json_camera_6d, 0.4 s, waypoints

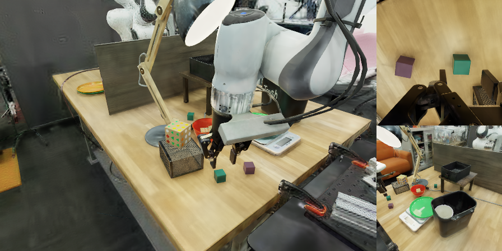R 90 93 577, -1 81 58, -96 16 -23, 50. Camera 434, -2 -87 -49
{"arm": {"position": [0.090, 0.093, 0.577], "rotation": [0.282, 0.560, -0.779, -0.960, 0.158, -0.233], "gripper": 0.050}}

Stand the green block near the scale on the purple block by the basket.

{"arm": {"position": [0.088, 0.105, 0.585], "rotation": [0.281, 0.555, -0.783, -0.960, 0.155, -0.234], "gripper": 0.050}}
